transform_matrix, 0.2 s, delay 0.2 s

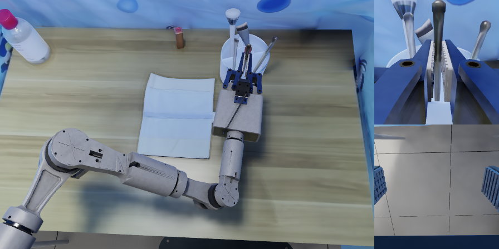R 394 -415 131, -1 2 -100, 100 -3 -1, 81. L 617 7 140, 98 -13 -15, -13 -99 1, 6. Camera 235 92 768, 33 7 -94, 6 -100 -5
right matrix: 0.026 1.000 -0.010 0.394 0.999 -0.026 0.024 -0.415 0.024 -0.010 -1.000 0.131; gripper: 0.081
left matrix: 0.149 -0.134 0.980 0.617 -0.015 -0.991 -0.133 0.007 0.989 0.005 -0.150 0.140; gripper: 0.006

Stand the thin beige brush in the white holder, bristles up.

right matrix: 0.025 1.000 -0.009 0.394 0.999 -0.025 0.024 -0.415 0.024 -0.009 -1.000 0.131
left matrix: 0.160 -0.131 0.978 0.616 -0.021 -0.991 -0.130 0.006 0.987 0.000 -0.161 0.133; gripper: 0.026
